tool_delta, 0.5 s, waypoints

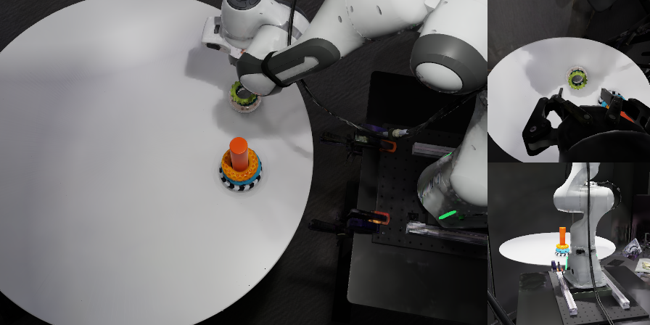R -1 1354 626, 0 100 -1, 54 -1 -84, 88. Camera 1489, 0 96 29, 100 0 0

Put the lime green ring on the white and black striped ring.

done
